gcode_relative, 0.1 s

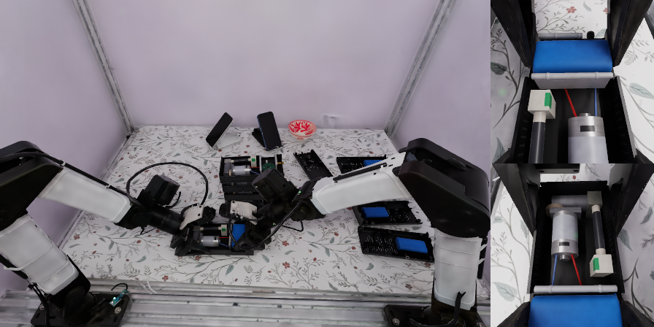R 191 45 43, -2 71 -71, 100 2 -1, 73. L 189 132 24, 0 -79 -62, -100 -1 0, 84. Camera -186 2 643, 74 4 -67, 4 -100 -1

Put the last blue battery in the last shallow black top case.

T1 G91 G1 X0.5 Y-1.3 Z12.7 A0.3 B-0.2 C0.0 S56.8
T2 G91 G1 X-0.3 Y0.3 Z0.0 A-0.1 B0.0 C-0.1 S70.8
